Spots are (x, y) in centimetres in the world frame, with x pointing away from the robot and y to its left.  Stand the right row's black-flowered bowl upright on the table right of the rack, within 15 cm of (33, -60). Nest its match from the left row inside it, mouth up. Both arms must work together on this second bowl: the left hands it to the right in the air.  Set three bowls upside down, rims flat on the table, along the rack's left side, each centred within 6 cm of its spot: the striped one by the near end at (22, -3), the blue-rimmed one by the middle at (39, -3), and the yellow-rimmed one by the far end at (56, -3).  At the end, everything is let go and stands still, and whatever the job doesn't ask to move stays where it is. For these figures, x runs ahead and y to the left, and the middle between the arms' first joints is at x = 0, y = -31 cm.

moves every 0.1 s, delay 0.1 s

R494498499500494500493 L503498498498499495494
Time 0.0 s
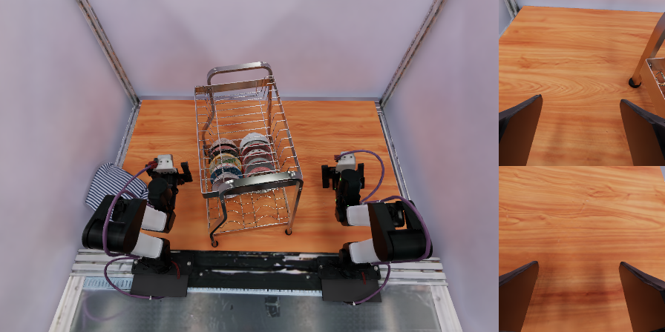C559 R584728378520537591596475490087 L428716380492508599600501508087

R488495497500489500493 L505496496496499490494
R475490494500478501482 L508492493493497482488
R466484492501470501487 L511489492492496476491
R458481490502462501479 L514492491487495471485
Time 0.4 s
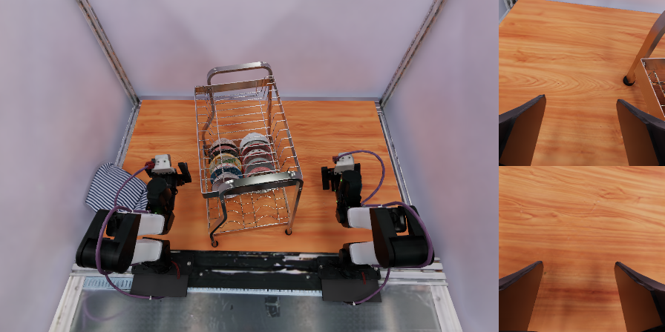C559 R581727377509537592597476500072 L430714378493511599599491508077

R452485488500457500488 L516497489483494467490
R447489484498454500482 L517501485480494464486
R444489483498452500490 L518503480478494462491
R443483484500451501485 L518503477478493461487
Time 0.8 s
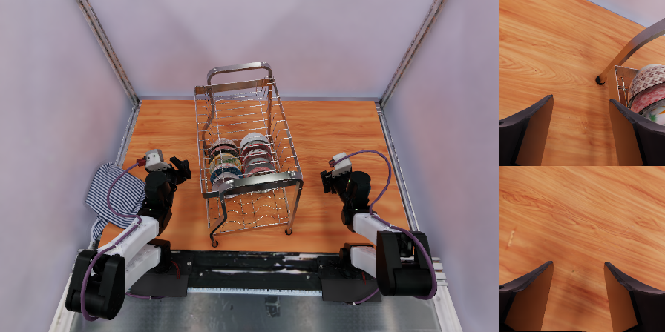C559 R570722373476537590591477534050 L434709375495521598592463513060

R444474487503451502492 L521501475478494460492
R445471486504451502489 L524498473479494459490
R445472483504451503494 L525496472480495459494
R447476480503452503493 L526493470482495459492
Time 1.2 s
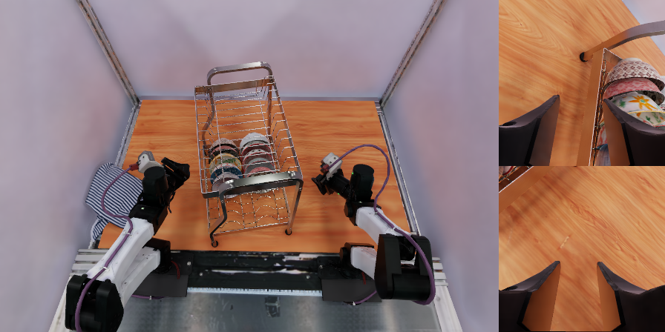C559 R556717370440536572569478569036 L439708369499540592571436528047

R448478477502452503500 L526491469483495459495
R453480477502457503500 L526490468483494459495
R456480477502460504500 L527487468484494459500
R466484478501468504500 L525487470485495462500
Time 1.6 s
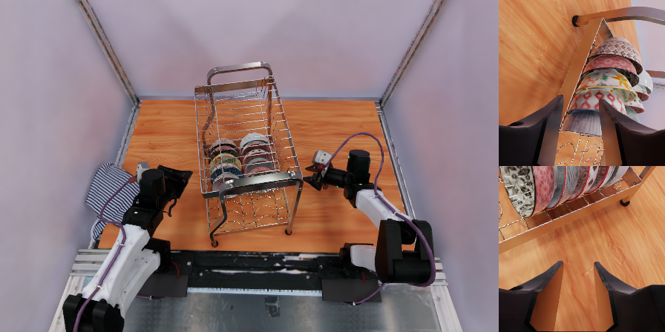C559 R544712367416534543537478590031 L445707360512551585541420543040

R473487480500474504500 L523487473487495466500
R482490484500483504500 L519487478490496472500
R488491488500488504500 L516487483492497478500
R492491491500492504500 L511489489495499485500
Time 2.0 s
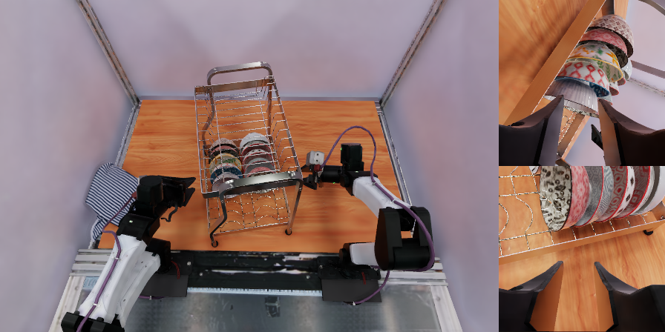C559 R538710364409533525518477596031 L451705353523555580513416553039

R494491494500494504500 L507490494497499491500
R494490497500495503500 L504490497500500495500
R494489498500496503500 L503489499
R495491498500497503500 L503489500
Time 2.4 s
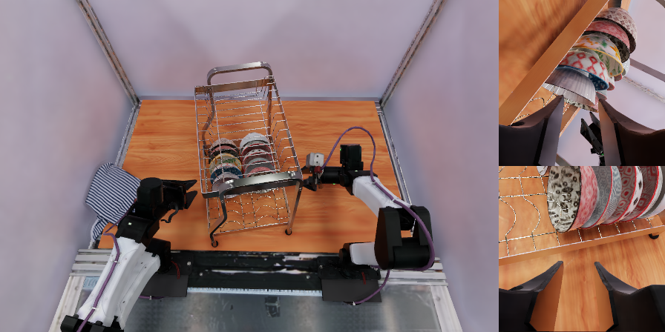C559 R537710363408532522515478596031 L452705351526556578504418557039

R496495497500497502500 L503489500
R498498497 L503489500
L502490500
L501493500
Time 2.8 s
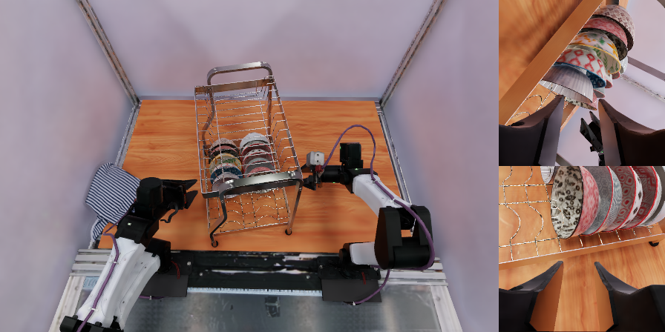C559 R536708362407530519512478597031 L453703351528555579504418557039

L500498500
hold
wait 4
R492500496498500500500 L510502502500501500500
R483500491497500499500 L519503503500502500500
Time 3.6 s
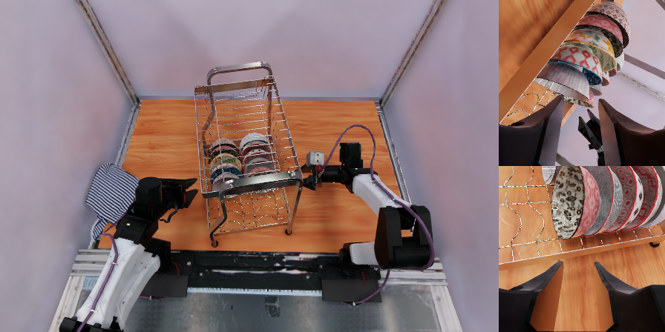C559 R536708362406530518512478597031 L453702351528554579504417556039

R469500485496499498500 L531505506500503500500
R462501480495500497500 L534506512502501501500
R461504481497502496500 L532506516504497500500
R463506485499504496500 L529505519506495500500
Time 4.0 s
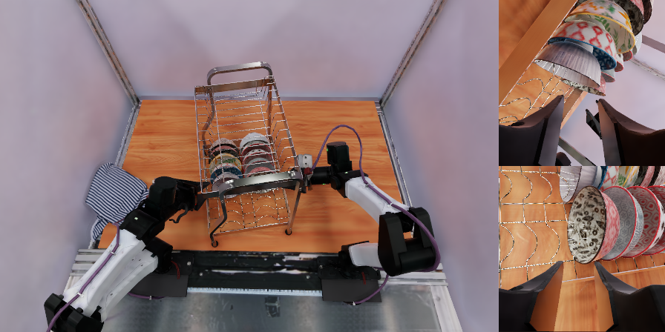C559 R524707356405531509503480598031 L465705349537558573511419558039

R469507494504506496500 L526503520507493499500
R473507499508507496500 L524504519506492499500
R477504505515507497500 L527501518504490499500
R479503509520506497500 L531495517503489500500
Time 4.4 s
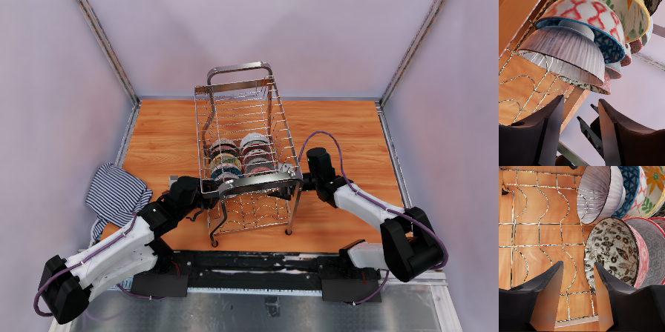C559 R512708350406534506498477597031 L476707351537557573513419557039

R484499515528505497500 L527487518503488499500
R488494519535504497500 L521480519504488498500
R495490523540503496500 L507482517505489497500
R500487524542502496500 L498489513504490498500
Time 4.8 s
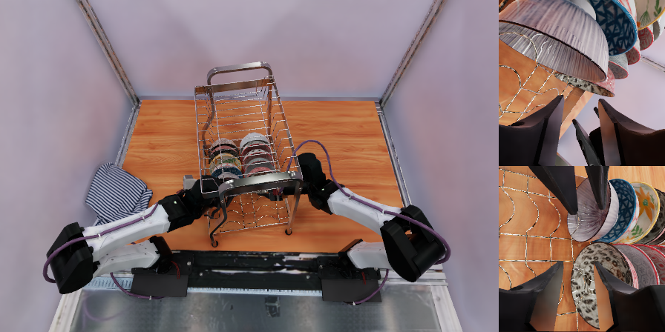C559 R505706350407534511495455589031 L486707353533560573513420559039

R505486523539501496500 L494496509503493499500
R508485521536501497500 L495498507503494500500
R509487516529501498500 L496499506503495501500
R509488514523502499500 L496499506503496501500
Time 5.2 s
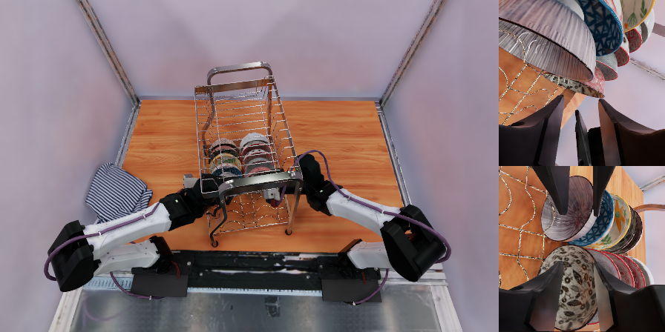C559 R504703355407532518489430570031 L486705354531558575510419558039

R509491511516503500500 L496499505502497500500
R508494508511504500500 L497499504
R508496507508505501500 L498500502
R509497507506506501500 L498501501
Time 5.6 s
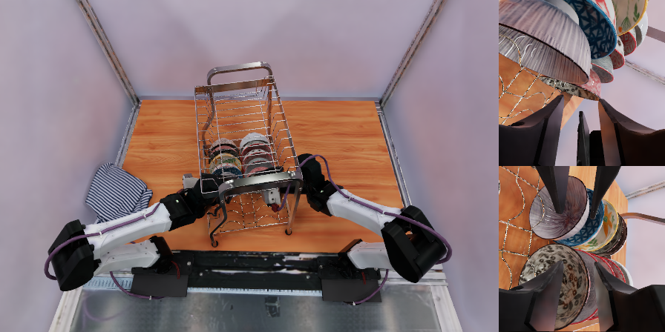C559 R503701356407530519486421560031 L486705355530557577508418557039

R509498506505506501500 L498502500
R509498506504506501500 L498503500
R507498505503505501500 L499503499
R505498506502504501500 L499503499
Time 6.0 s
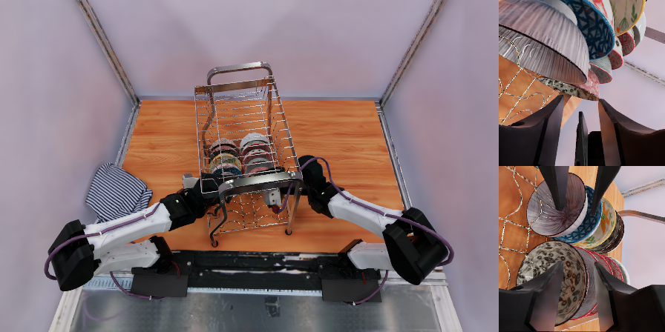C559 R505701356407529522488419558031 L486705356529556577508418557039

R503499504 L500503499
R501501502 L499502499
L499502499
L499502499
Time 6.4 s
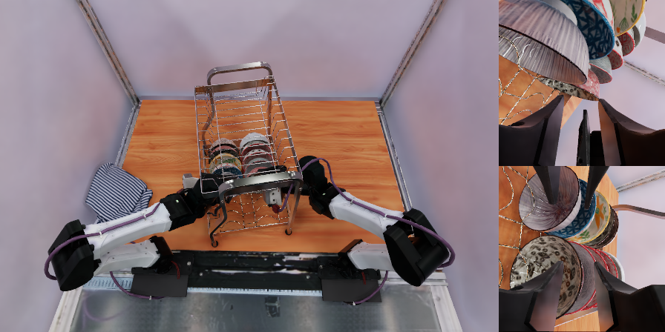C559 R506700357408528525490418556031 L486705356529556577508418557039

R499501498 L500502499
R499502498 L500502498
R500502498 L500502498
R500501499 L500501498
R499501498 L501501499
R499501498
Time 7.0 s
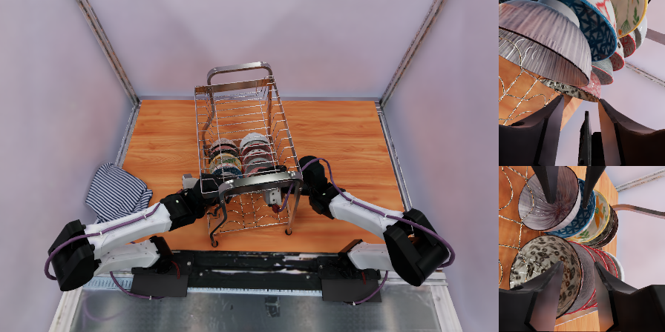C559 R506700357408528526491418556031 L485705356529557577508418557039

hold
hold
R498507510 L497501506
R496513520501500500500 L493502513500502500500
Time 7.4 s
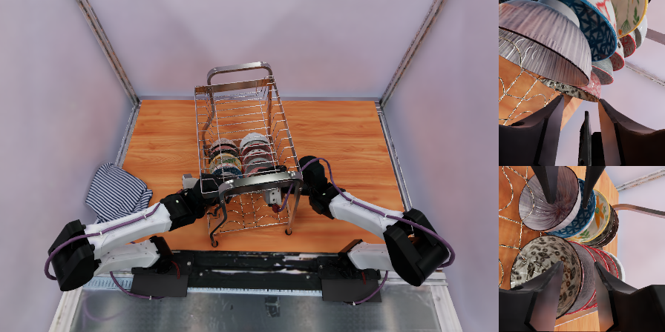C559 R506700357408528526491418557031 L485705356529557577508418557039

R494517527 L492506520
R493514529 L495511521501503501500
R492498521506498502500 L502510512501505501500
R493493513505497502500 L506508505500505501500
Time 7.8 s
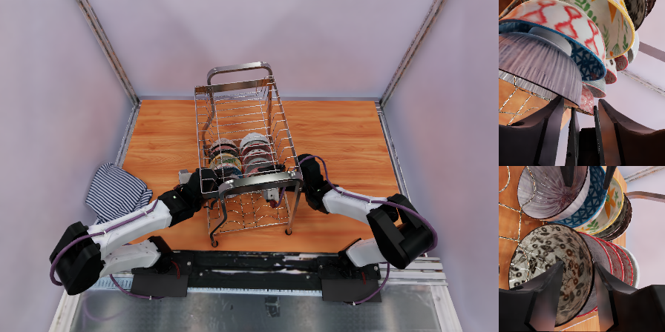C559 R506708363409531527491420560031 L481707362528557578506418558039

R494489507505497502500 L506501501501505500500
R494489506505497502500 L505499501501503500500
R494489506505497502500 L504500501
R494489507505497502500 L502501501
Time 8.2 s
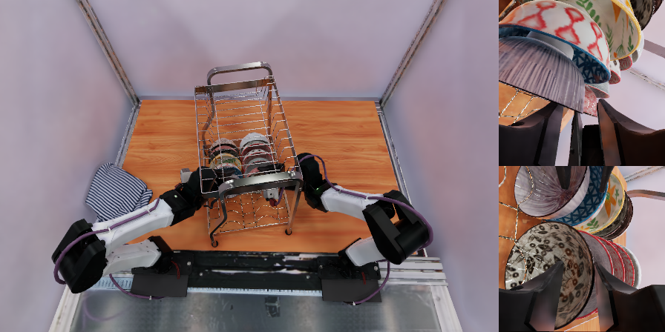C559 R505708364408531526491420560031 L482708362530556577508418557039

R495490506504498501468 L502501501500501501461
R497493504503499501468 L501500501500501501461
R498497501502499500480 L501499501501500500475
R503502502500501499492 L500499501500500500492
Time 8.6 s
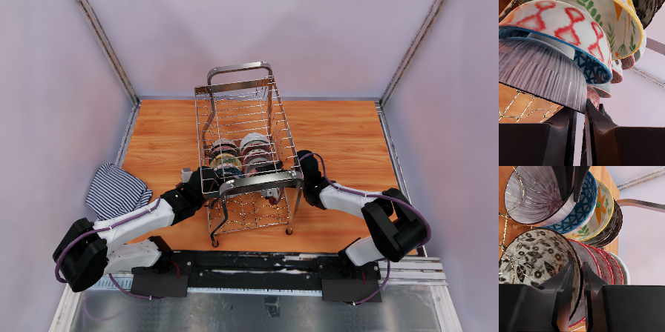C559 R503706365407528524490418556008 L483708362531557576509418557009

R502501502500501499492 L500499501500499500492
R502501502500501499492 L499500501500499500492
R502499501503501500492 L500497500504499501492
R502497500507501501492 L500494499508500501492
R503494498513502502492 L499491499515499502492
R503491497518502503492 L498487499520499502492
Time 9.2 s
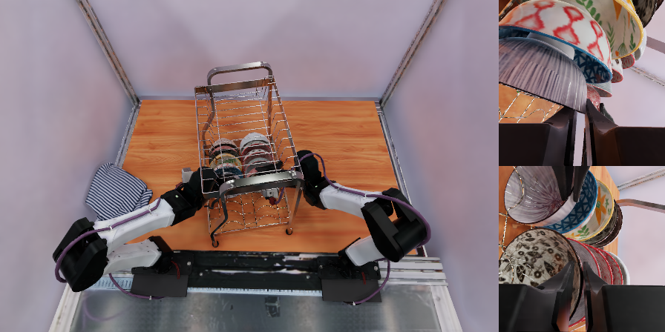C559 R503706365407527524490417555008 L483708362531555577510417555009

R503487496523502504493 L498482499524498502492
R502483495526502504493 L498479499526498502492
R502480495528502505493 L498476500528497502492
R502478496529502505493 L497474501529497502492
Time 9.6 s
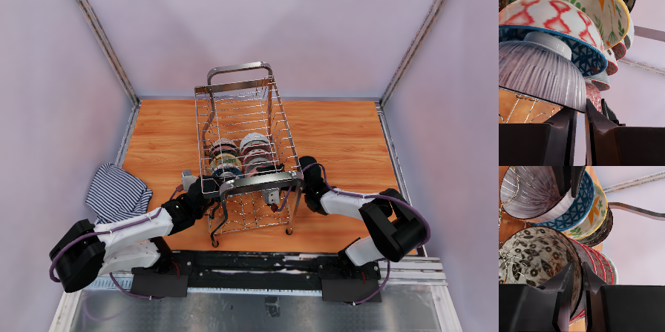C559 R504705364406521528492409542007 L484707360531541586514409539008

R502475498528502506493 L497470502528497501492
R501473498527502506493 L497467504527496500492
R499471495521501505493 L497462505522495498492
R499469493517501505493 L497459503517496496492
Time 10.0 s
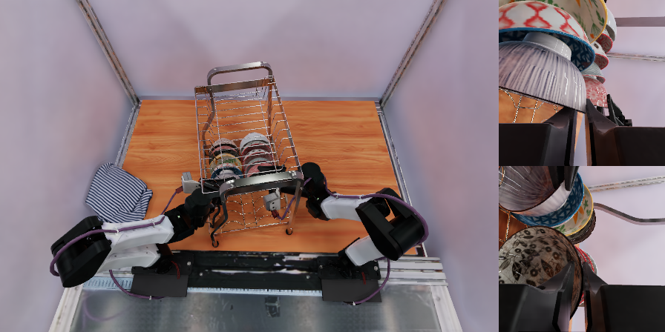C559 R505702365406514532494403523007 L484706359531525592521404519008

R499468488511500504493 L498457498512496494492
R501466484508500504493 L499459493508497493492
R502472483505501504493 L501469491503497493492
R502481485502501503493 L500480493500497494492
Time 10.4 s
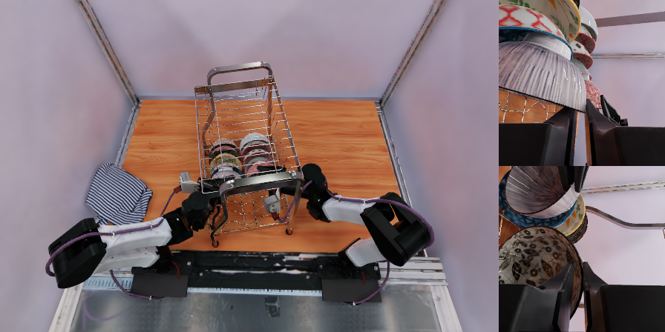C559 R505698362406512532494402519007 L483700357530517594521403511008

R502489491502502503493 L500485498499496494492
R503497494 L500486500500497494492
R502498495 L501482502501497493492
R502497494 L502479502502498492492
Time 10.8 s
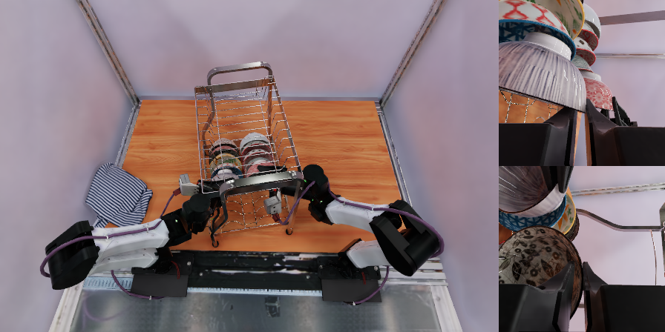C559 R505695361406511532495402517007 L483701356529520594523404514008

R501495494 L502477502503498492492
R501495494 L502476502503498492492
R501494495 L502477502503498493492
R500492497502500503493 L502483502503499494492
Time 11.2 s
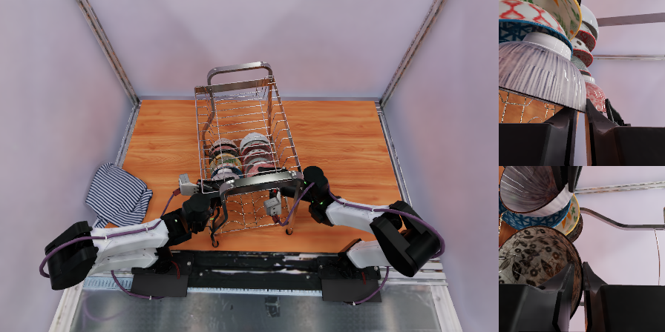C559 R505697360406512533494402518007 L483699356529519594519403514008

R500491499502500503493 L500493501501499497492
R499493500
R499495499
hold
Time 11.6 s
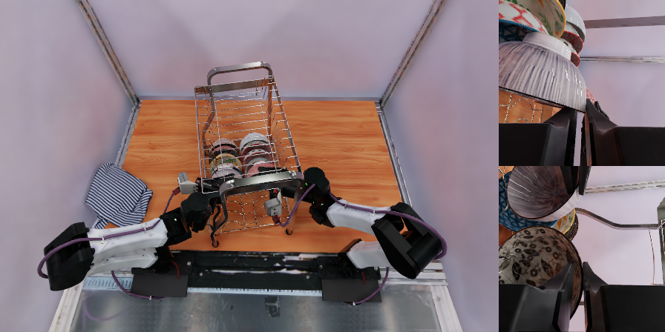C559 R505695359406509533496402517007 L483695356528516595515402512008

hold
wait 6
L501502500
L501502499
L501502499
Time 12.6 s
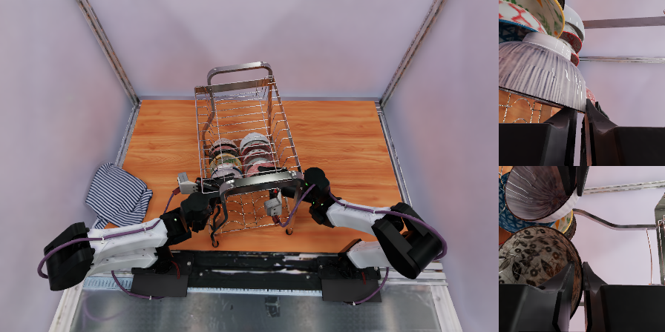C559 R505694359406508533497401517007 L484695356528516595515402512008

L500502499
L500502500
L500502500
R500501501495501502493 L499500495499502500492
R500502501490501505493 L498499490498505499492
R501502502480503510493 L497496486498507497492
R501502503472504515493 L496496483497509497492
